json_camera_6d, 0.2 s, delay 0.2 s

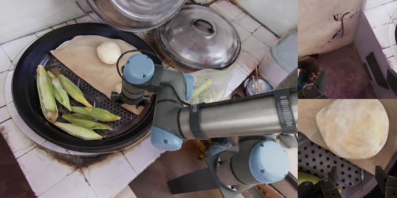R -80 25 779, -18 34 92, 98 10 15, 60. L -652 29 237, -31 -1 95, 92 -24 30, 88. Camera 756, 18 -46 -87
{"right": {"position": [-0.080, 0.025, 0.779], "rotation": [0.042, -0.937, 0.348, 0.983, 0.101, 0.155], "gripper": 0.060}, "left": {"position": [-0.652, 0.029, 0.237], "rotation": [-0.226, -0.970, -0.088, 0.923, -0.243, 0.298], "gripper": 0.088}}

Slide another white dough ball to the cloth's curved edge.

{"right": {"position": [-0.084, 0.028, 0.809], "rotation": [0.042, -0.935, 0.351, 0.983, 0.102, 0.153], "gripper": 0.060}, "left": {"position": [-0.652, 0.029, 0.237], "rotation": [-0.226, -0.970, -0.089, 0.923, -0.242, 0.298], "gripper": 0.088}}
